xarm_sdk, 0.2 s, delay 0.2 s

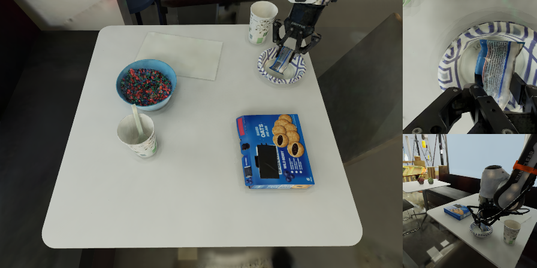R 531 76 63, 14 -14 -98, 62 79 -2, 39. Camera 1027 -247 580, -45 5 -89, 13 99 0
arm.set_servo_cartesian([531.0, 76.0, 62.9, -178.7, 11.3, 142.3])
arm.set_gripper_position(373)

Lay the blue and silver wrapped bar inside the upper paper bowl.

arm.set_servo_cartesian([537.3, 77.7, 47.3, -180.2, 11.8, 141.5])
arm.set_gripper_position(279)
